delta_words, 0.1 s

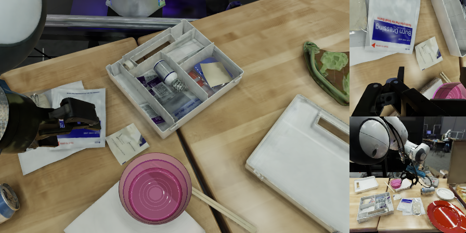R -151 432 190, 32 90 30, 90 -39 19, 79. Camera 554, 2 89 45, 100 -2 0

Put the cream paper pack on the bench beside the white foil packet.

R right 4 up 21 away 9 tipnear 5 tipleft 3 open 9
